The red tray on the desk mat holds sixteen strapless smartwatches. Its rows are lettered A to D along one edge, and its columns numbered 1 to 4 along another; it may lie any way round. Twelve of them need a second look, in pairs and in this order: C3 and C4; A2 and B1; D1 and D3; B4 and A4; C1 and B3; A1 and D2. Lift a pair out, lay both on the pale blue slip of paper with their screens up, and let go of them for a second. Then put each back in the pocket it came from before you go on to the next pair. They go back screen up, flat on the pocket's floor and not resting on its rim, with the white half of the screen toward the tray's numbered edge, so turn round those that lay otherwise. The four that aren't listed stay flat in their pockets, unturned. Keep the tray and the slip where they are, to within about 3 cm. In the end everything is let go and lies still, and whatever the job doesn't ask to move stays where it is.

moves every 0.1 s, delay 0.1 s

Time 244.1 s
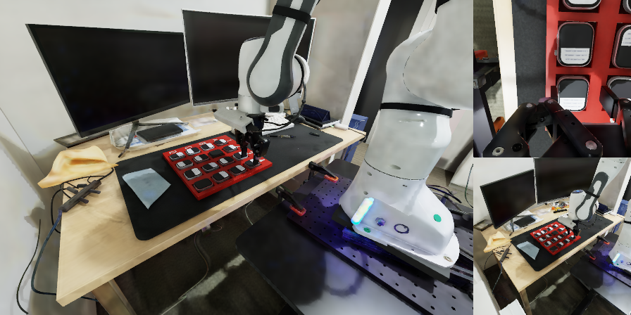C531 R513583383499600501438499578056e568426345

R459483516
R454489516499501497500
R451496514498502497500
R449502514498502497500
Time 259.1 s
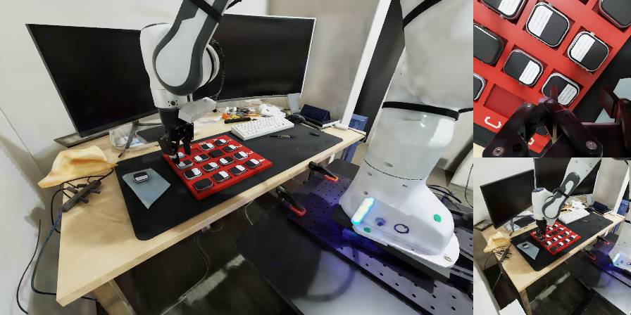C531 R460578376503600500467501406056e545437353

R542496515500474502500
R541496515500474503500
R540498515500474503500
R540498515500474503500
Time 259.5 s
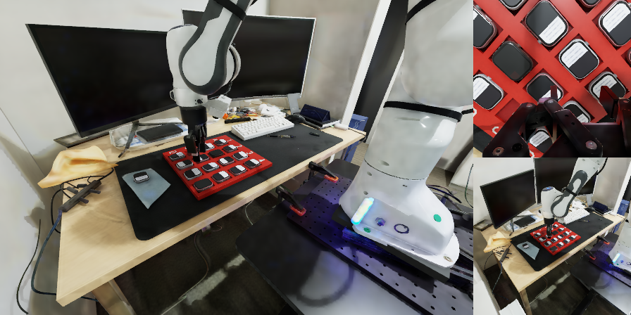C531 R473579381503600500490500401056e552433353

R539500516499474502500
R536501515499475502500
R524500511499481503500
R519501509500481503500
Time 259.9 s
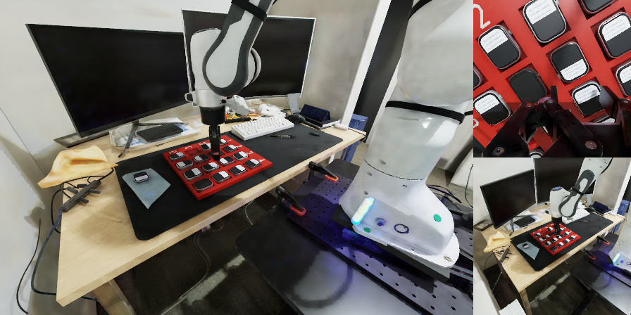C531 R486580385503600500513500401056e558431352

R514502507500481503500
R509502505500483503500
R506504506500482503500
R502505506500481503500
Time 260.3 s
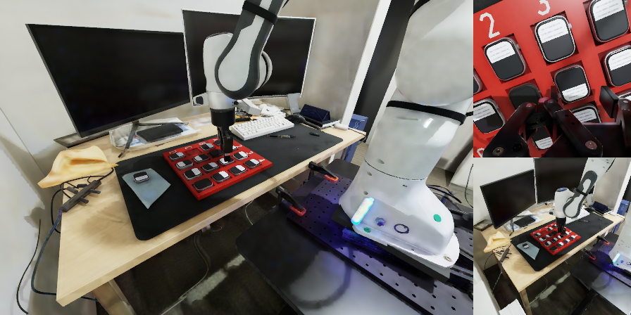C531 R493582386503600500528499404056e560430353

R499505506500483503500
R496506505500482503500
R494507504500481503500
R492507503499483502500
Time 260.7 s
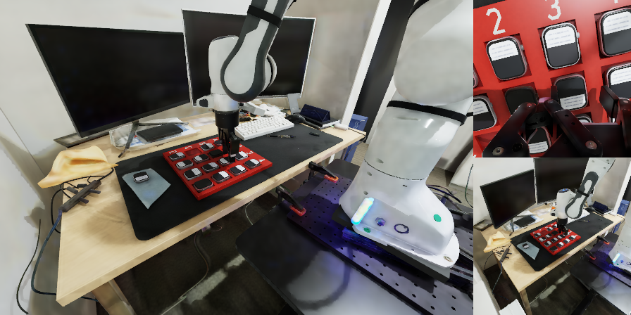C531 R495583387502600501542500409056e560430353

R491509503499483502500
R490509504499484502500
R489509504499486503500
R489508504499489503500
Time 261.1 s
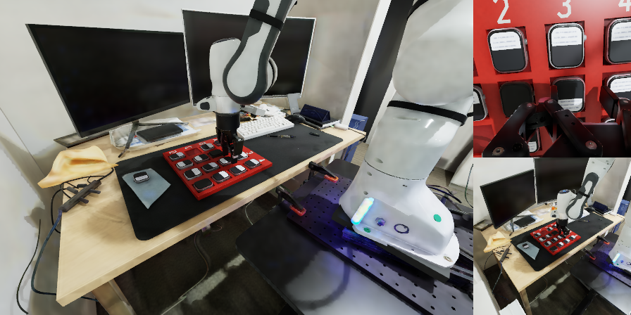C531 R496585386503600501554499416056e560431354

R488507504499492503500
R489506504499494503500
R488505504499496503500
R489504505499496502500
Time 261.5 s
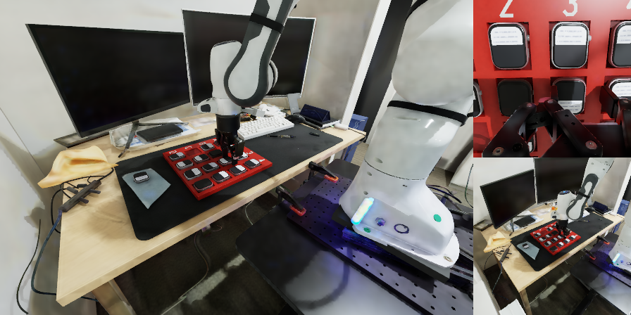C531 R496586386502600501559499419056e559431355

R489504504499497502500
R489504504499497502500
R489504504499497502500
R489504504499497502500
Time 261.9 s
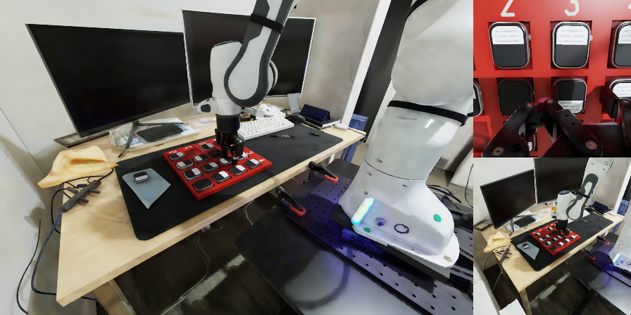C531 R495586386502600501559499420056e559431356

R491503504
R494501503
R497500501
hold
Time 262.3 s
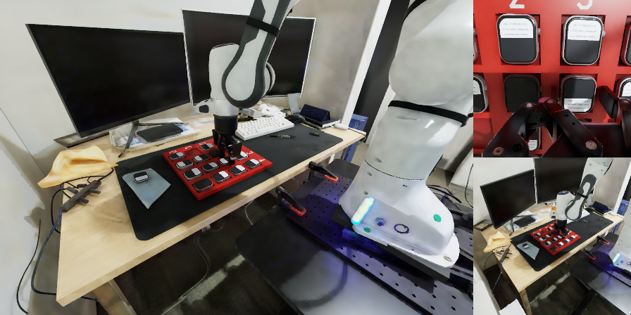C531 R493587387500600500561500421056e558432358

hold
R502498499
R502498500
R502498500
R502498500
R502498500
R502498500
R502498500
R502498500
R502498500
R502498500
R502499500
R502499499
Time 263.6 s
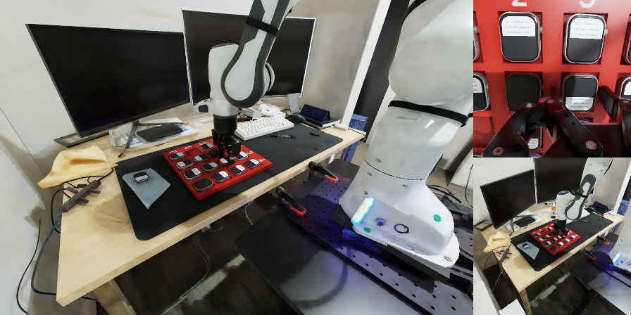C531 R492587388500600500561500421056e558433358

hold
hold
hold
hold
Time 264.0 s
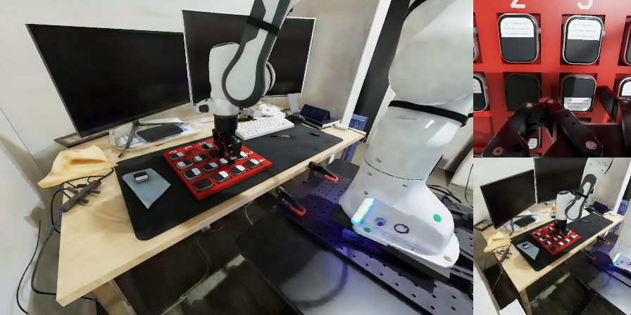C531 R493587387500600500561500421056e558432358

hold
hold
hold
R500501500
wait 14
R499501500
R499502500
R499502500
R499502500
R499502500
hold
hold
R498500501
R498500501
R498500501
R498500501
hold
hold
hold
hold
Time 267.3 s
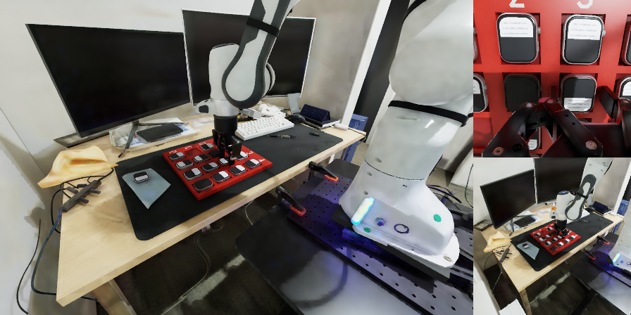C531 R493587387500600500561500421056e558432358

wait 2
R500500500500500500472
R500500500500500500472
R500500500500500500475
R501500500500500500485
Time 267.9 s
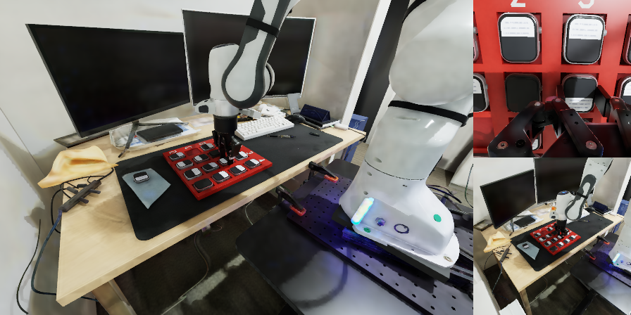C531 R493587388500600500561500421041e558433358

R502500499500500500487
R502500499500500500487
R502500499500500500487
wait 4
R502495499
R502489499
R495482494500504500490
R489475489500509500490
R479473481500515499490
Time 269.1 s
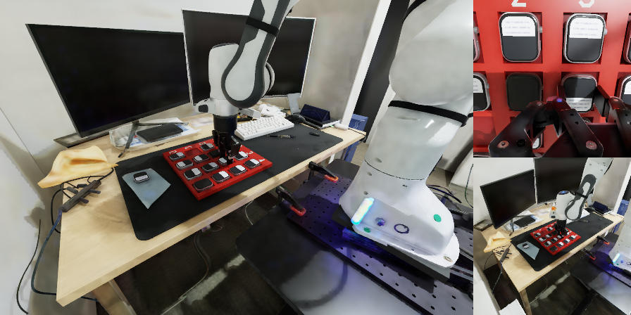C531 R492587387499600500560500420040e558432357

R473473475500520499490
R467477471500523498490
R464481470499525498490
R464485470499525498490
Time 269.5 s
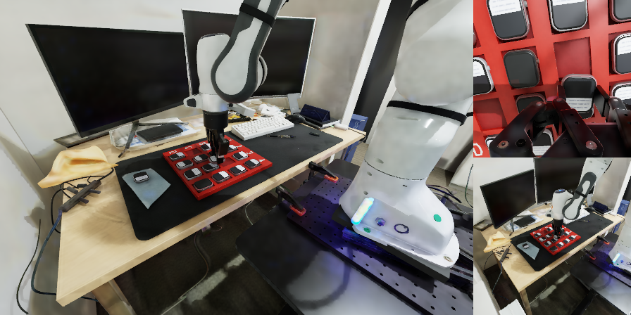C531 R484582381498600501544502410040e557431353

R463488472499525498490
R462492472498525498490
R462495473498526498490
R461498474498526497490
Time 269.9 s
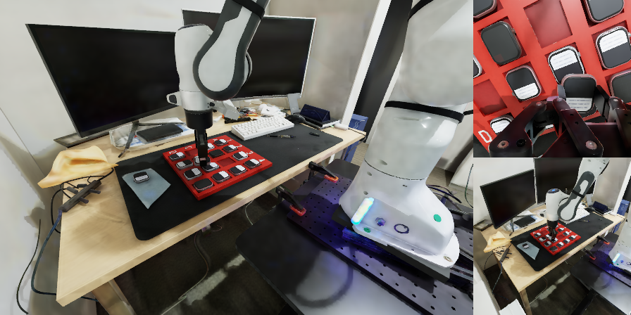C531 R473578372498600501520502402040e554432350

R461500474498526497490
R460501475499525497490
R460502475499525497490
R460504475499525497490
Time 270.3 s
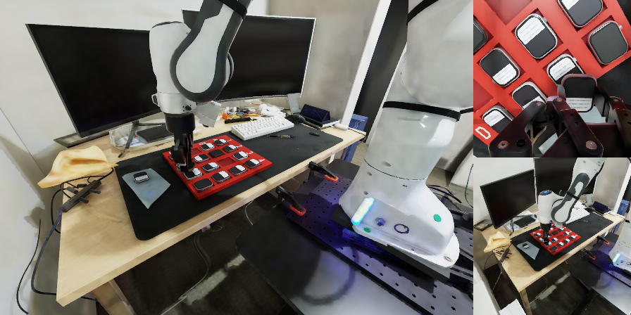C531 R462578364498600501495500400040e549434349

R461505475499525497490
R461507476500525497490
R463508478500524497490
R471507484500518497490
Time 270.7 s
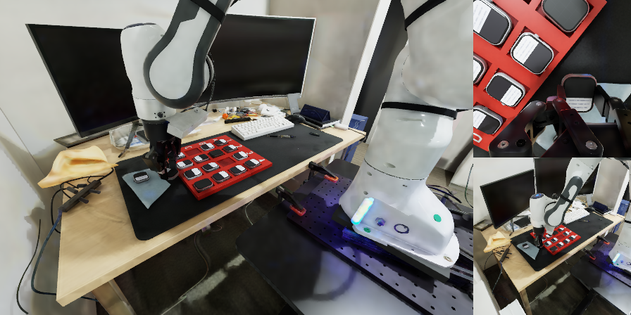C531 R452580356498600500470499405040e542438348

R475508488500518497490
R479508491500518497490
R483506494500515496490
R486507494500516496490
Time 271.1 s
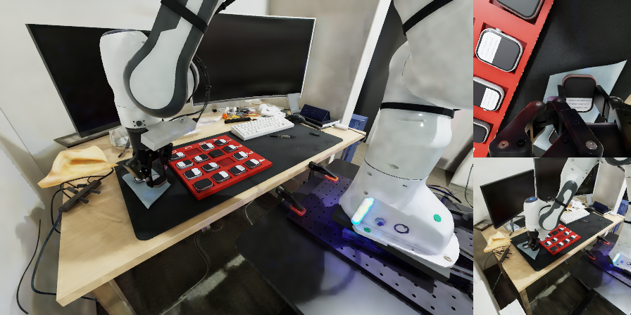C531 R445583351497600500453499412040e536442347

R488508495500517497490
R490507496500516497490
R493507497499517497490
R495507498499519497490
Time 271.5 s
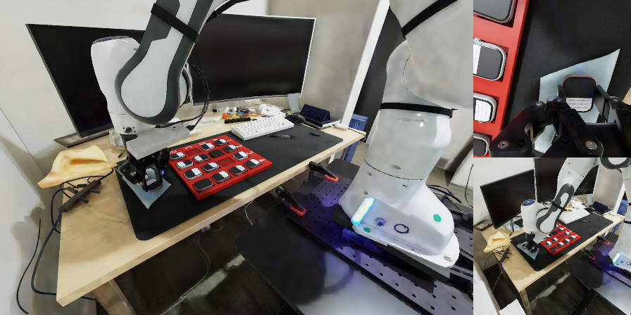C531 R442586350498600501439500420040e533445346

R496505498499516498490
R496504498499515498490
R496504497498515498490
R495503497498513499490
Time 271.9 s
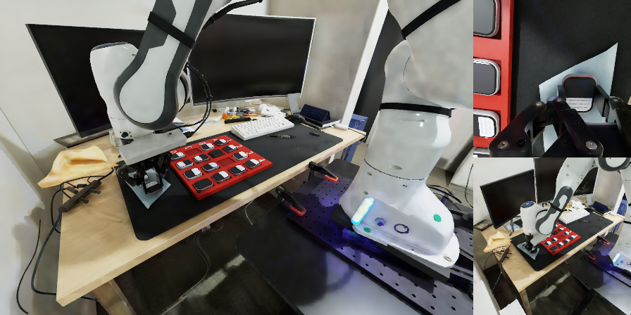C531 R442588350499600501428501431040e531446345

R495502498498510499490
R495501498499506499490
R495501498499504499490
R495500497
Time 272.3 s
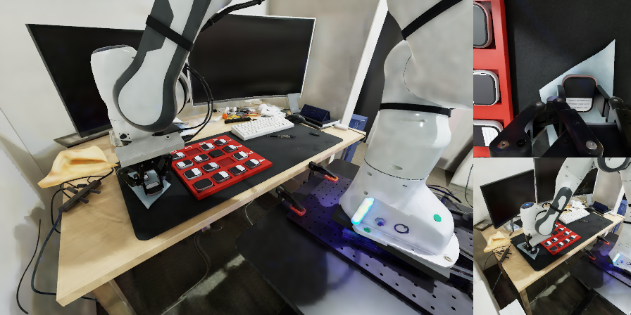C531 R442589350500600501422501437040e530447344

R495500497
R495499497
R495499497
R496499498
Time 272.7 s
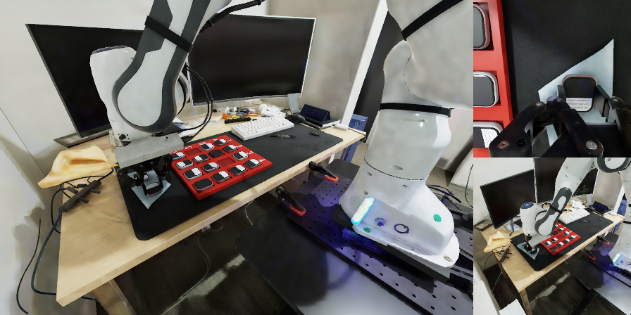C531 R442589350500600501421501439040e530447344

R498500498
hold
hold
R502499501
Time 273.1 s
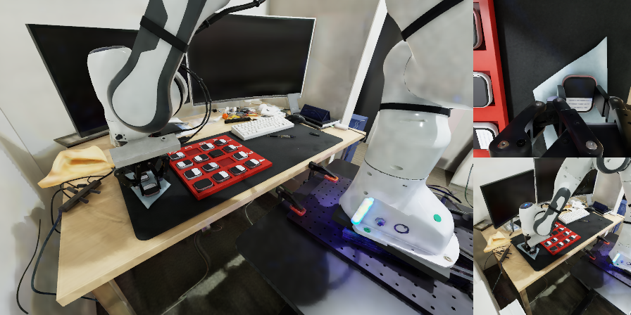C531 R440589349500600500420500440040e529447344

R502499501
hold
hold
hold
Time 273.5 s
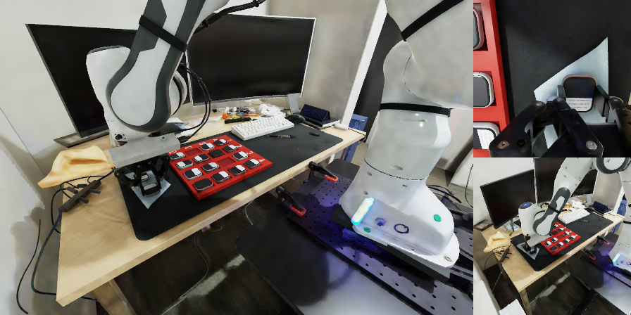C531 R441589350501600500420501440040e529448344

R501499500500499500516
R501499500500499500516
R501499500500499500516
R501499500500500500507
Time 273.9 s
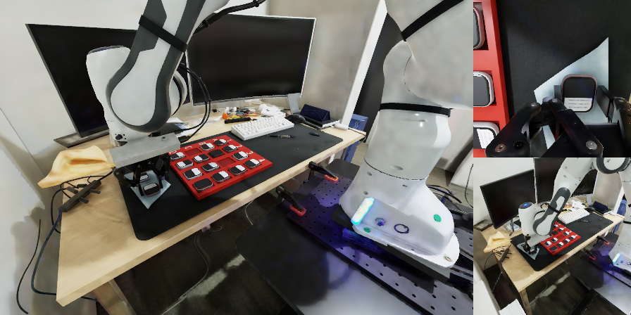C531 R441589350501600500421501439053e529448344

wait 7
R501494500
R501488500
R495483506
R489479511
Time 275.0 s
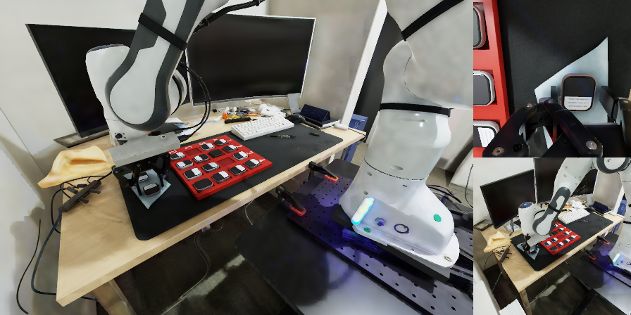C531 R441588350501600500421501439056e530447344

R482482517500499500510
R477487522499499500510
R474494525499499500507
R471501526
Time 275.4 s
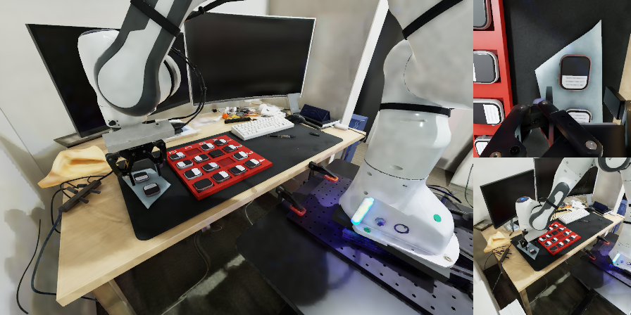C531 R437582354501600501421501439066e530446344

R471509524
R472514521
R477515515
R480517512
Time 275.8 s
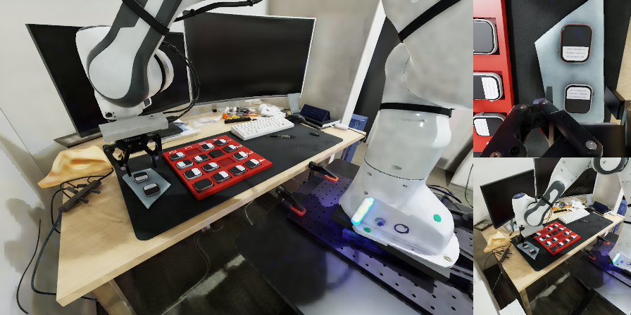C531 R431581361501600501421501439066e528449347

R484517509
R487515507
R490516505
R492516504
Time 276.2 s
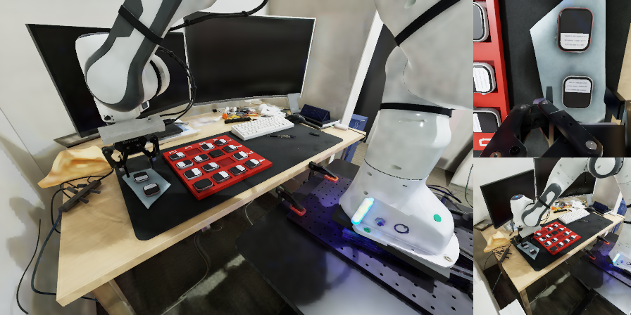C531 R428584363501600501421501439066e525453348

R493514503
R494514503
R494513503
R494512503
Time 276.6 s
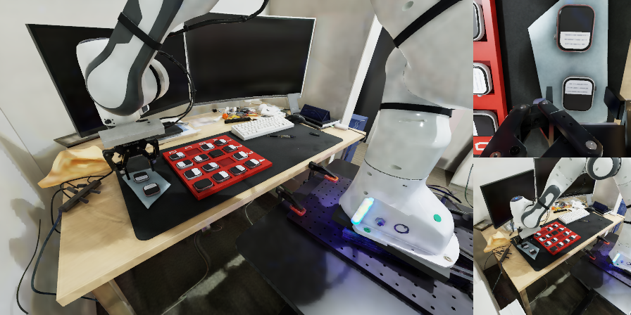C531 R428586363502600500421501439066e524454348

R493512503
R493511503
R493510503
R493509503
